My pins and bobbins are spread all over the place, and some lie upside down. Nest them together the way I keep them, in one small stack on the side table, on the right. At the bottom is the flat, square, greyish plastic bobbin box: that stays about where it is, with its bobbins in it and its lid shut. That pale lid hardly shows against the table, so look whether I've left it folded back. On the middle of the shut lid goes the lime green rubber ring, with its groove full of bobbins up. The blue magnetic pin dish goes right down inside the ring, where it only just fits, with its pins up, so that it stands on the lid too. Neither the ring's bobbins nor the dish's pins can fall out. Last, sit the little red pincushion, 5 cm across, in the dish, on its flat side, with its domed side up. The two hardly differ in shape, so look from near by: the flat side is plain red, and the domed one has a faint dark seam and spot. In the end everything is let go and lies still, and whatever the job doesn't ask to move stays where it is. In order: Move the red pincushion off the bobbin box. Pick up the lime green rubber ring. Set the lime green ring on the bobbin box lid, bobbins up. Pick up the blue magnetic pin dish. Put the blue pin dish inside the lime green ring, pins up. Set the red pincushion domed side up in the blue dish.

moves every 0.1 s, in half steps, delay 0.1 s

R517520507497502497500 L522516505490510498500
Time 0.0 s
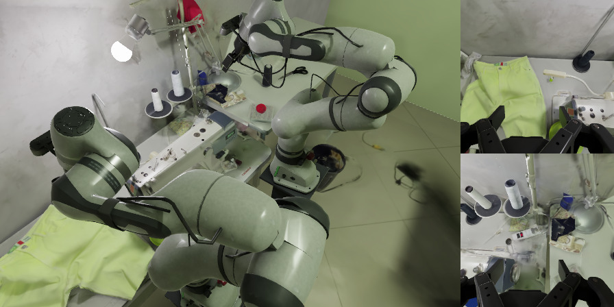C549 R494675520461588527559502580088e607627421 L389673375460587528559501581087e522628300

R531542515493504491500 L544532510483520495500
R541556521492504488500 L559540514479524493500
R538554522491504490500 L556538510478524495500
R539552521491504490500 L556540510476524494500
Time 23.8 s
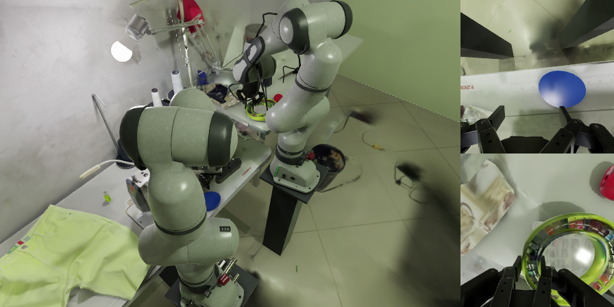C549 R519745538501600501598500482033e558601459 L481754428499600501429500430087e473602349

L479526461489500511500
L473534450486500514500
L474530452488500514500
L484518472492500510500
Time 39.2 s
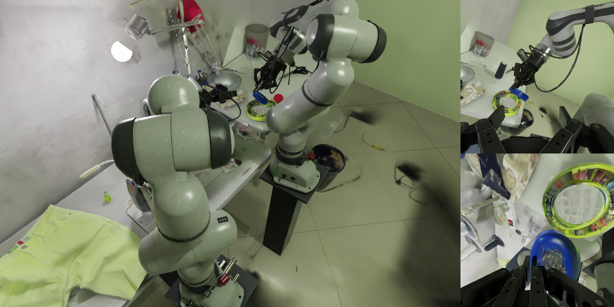C549 R523714528449581472585544471008e576604443 L497679484575526561565451441088e472601343

R504542521515508465493
R504542521515508465493
R503542523516508466493
R505542524516508466493
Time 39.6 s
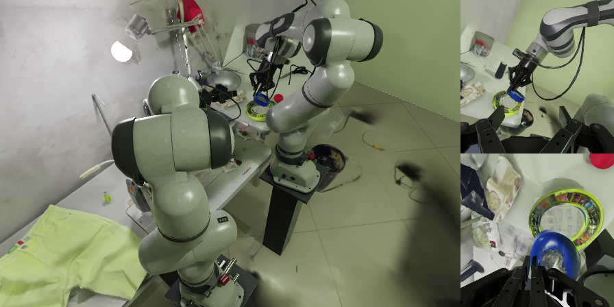C549 R524722533469594484592525470008e572603441 L497679484575526561565451441088e472601343

R505526513508504480493
R502520512507504483493
R506520516510506482493
R502526516512504477493
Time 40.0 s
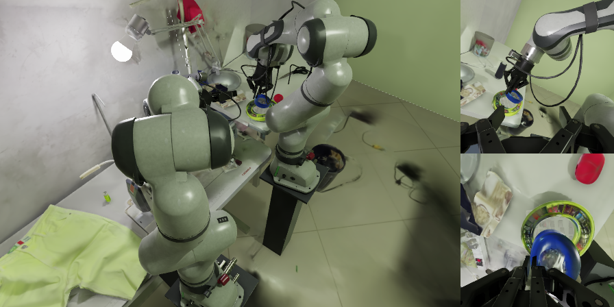C549 R525727536484598492594513469008e568603443 L497679484575526561565451441088e472601343

R497520507505504487493
R502512510504504491493
R504510510505502489493
R501514509507502488493
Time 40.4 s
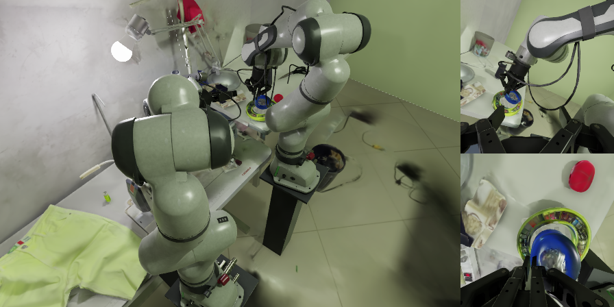C549 R526730537493600496594505467008e565602444 L497679484575526561565451441088e472601343

R501514509506504490493
R505514509506504490493
R501512507505502489493
R498506504
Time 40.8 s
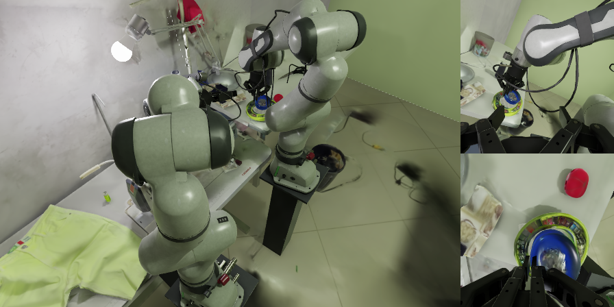C549 R526733539501600500594499466008e563601446 L497679484575526561565451441088e472601343

hold
hold
hold
hold
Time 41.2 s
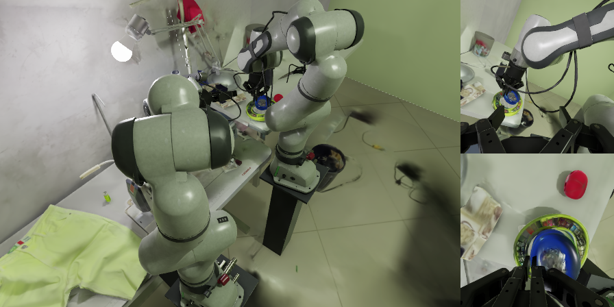C549 R526733539501600500594499466008e562601447 L497679484575526561565451441088e472601343

hold
R497510501
R497520501
R497526503
R497518503
R497512501
R498512499
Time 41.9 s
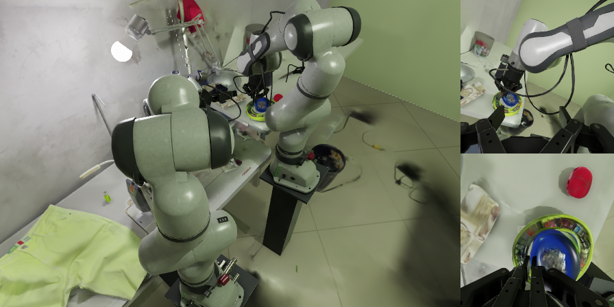C549 R526737539501600500594499466008e560601451 L497679484575526561565451441088e472601343

R497518501
R497518501
R497512501
R497506501
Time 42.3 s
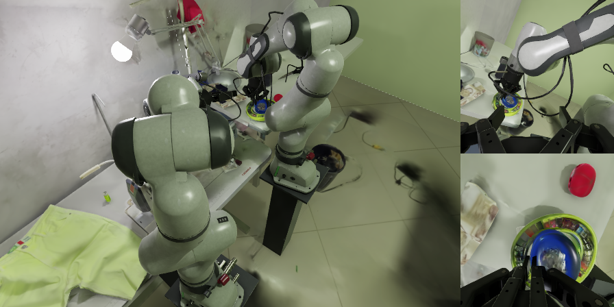C549 R526740539502600500594499466008e560601452 L497679484575526561565451441088e472601343

hold
R497502501499502502517
R499502502499502502517
R499502502500500500517
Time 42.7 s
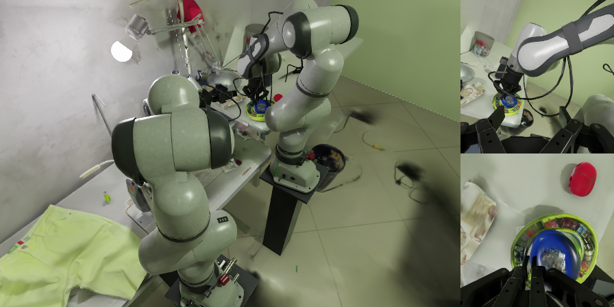C549 R525740539501600500594499465017e560601453 L497679484575526561565451441088e472601343

R500502500500500500508
hold
hold
hold
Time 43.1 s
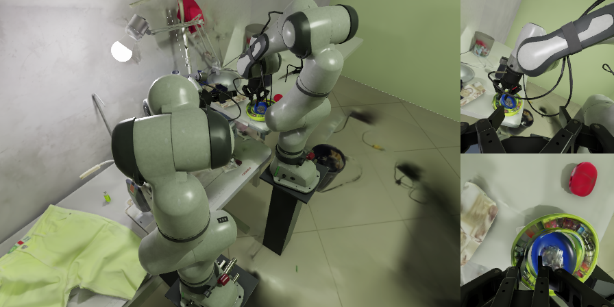C549 R525740539501600500594499465025e560601451 L497679484575526561565451441088e472601343

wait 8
R500474500
R500448500
R519450512500504500500
R537474526498510499500
R555498540498512499500
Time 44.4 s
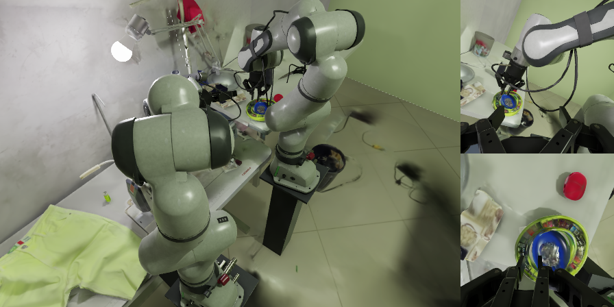C549 R529732542500600500592500461025e562601447 L497679484575526561565451441088e472601343

R553494544499510497500
R552492541501510498500
R554498538499512497500
R552508541500512500540
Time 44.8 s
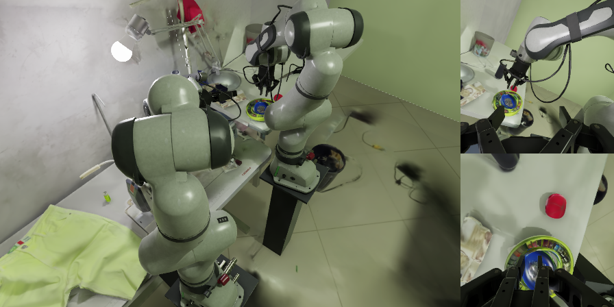C549 R541732551501600500588499453026e561601453 L497679484575526561565451441088e472601343

R553512544500510500540
R530510526500506500540
R526508522498506499532
R524506521501506498524
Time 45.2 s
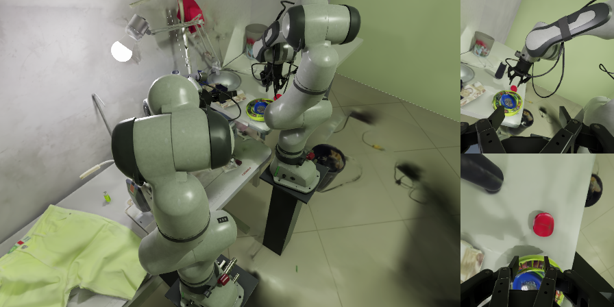C549 R547733556500600500586500448053e561601459 L497679484575526561565451441088e472601343

R532508526501508498515
R523506518500504500507
R514504512498502499500
R512504512498504499500
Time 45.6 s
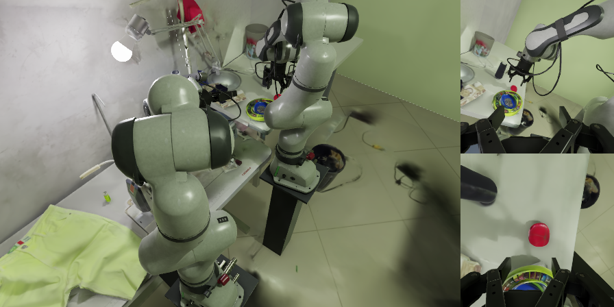C549 R553734560501600500584500445069e561601462 L497679484575526561565451441088e472601343

R514506512
R512504512
R513502510500502500500
R513502510
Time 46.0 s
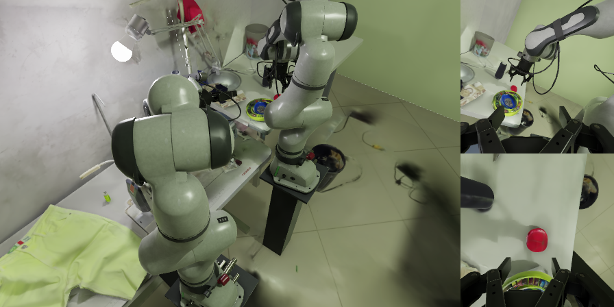C549 R556735562501600500582499443069e561601465 L497679484575526561565451441088e472601343

R511504509500504500500
R507504509
R502502505
hold
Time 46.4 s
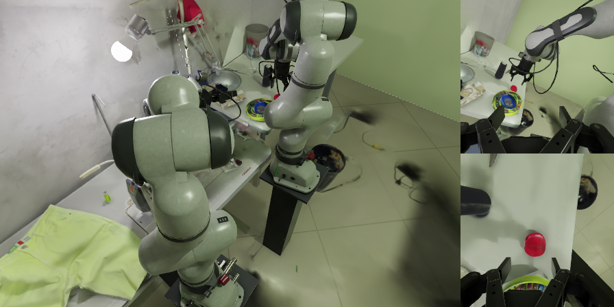C549 R557736563501600500581499442069e561601466 L497679484575526561565451441088e472601343

hold
hold
R503522503
R508542506
R508538508
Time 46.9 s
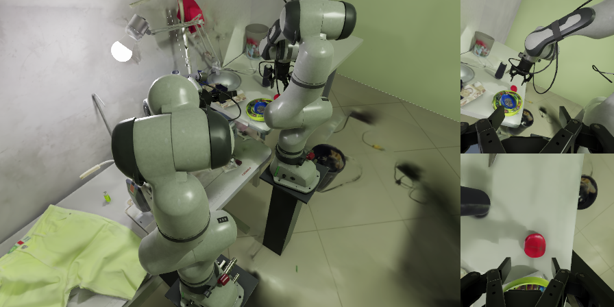C549 R558739563501600499582499442069e560601468 L497679484575526561565451441088e472601343

R505530504
R501520503
R502528501
R501522503
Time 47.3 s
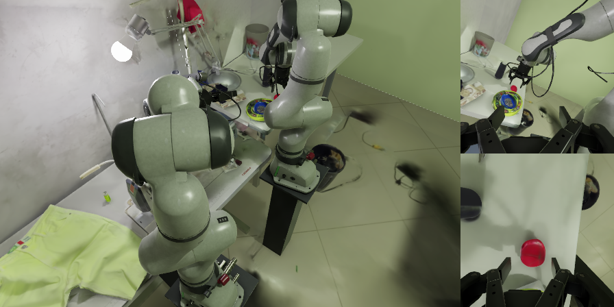C549 R559746564501600499581499442069e559602474 L497679484575526561565451441088e472601343

R499514502
R499512502
R500516500
R500518500
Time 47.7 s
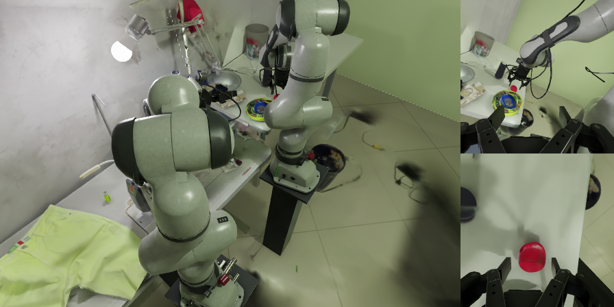C549 R559748564501600499581499442069e559603477 L497679484575526561565451441088e472601343

R498516499
R499516502
R499510502
hold
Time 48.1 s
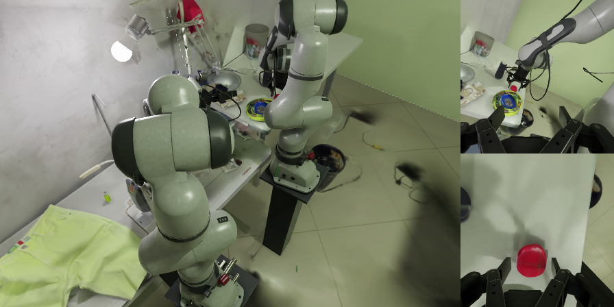C549 R559751564501600500581499442069e558604479 L497679484575526561565451441088e472601343

R500498500500500500460
R500498500500500500460
R498498499500500500460
R498500499500500500460
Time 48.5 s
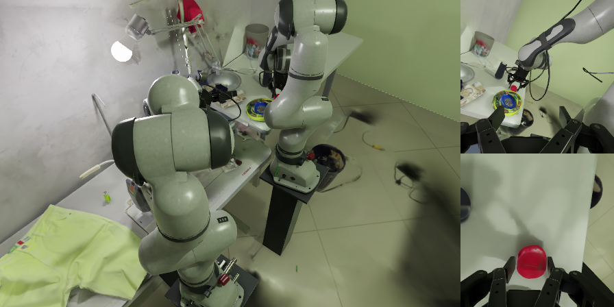C549 R559751564501600500582499442047e558604479 L497679484575526561565451441088e472601343

R500500500500500500460
R501500498500500500462
R500500500500500500462
R500500500500500500462
